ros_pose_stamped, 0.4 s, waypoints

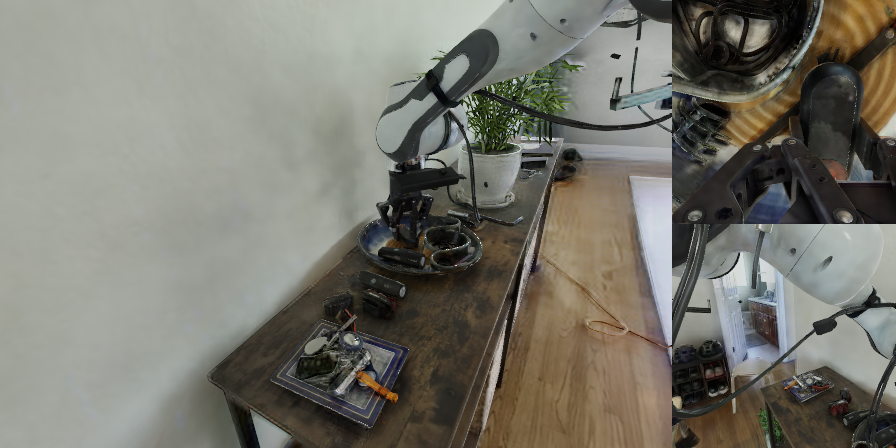R 684 -282 34, 0 1 -100, 64 77 0, 41. Camera 371 422 437, 54 -73 -43, -82 -56 -8
pose: {position: {x: 0.6835, y: -0.2815, z: 0.0340}, orientation: {x: -0.341, y: -0.940, z: -0.003, w: 0.003}}
gripper: {position: 0.0410}

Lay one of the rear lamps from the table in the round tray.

pose: {position: {x: 0.6847, y: -0.2818, z: 0.0334}, orientation: {x: -0.339, y: -0.941, z: -0.002, w: 0.004}}
gripper: {position: 0.0012}
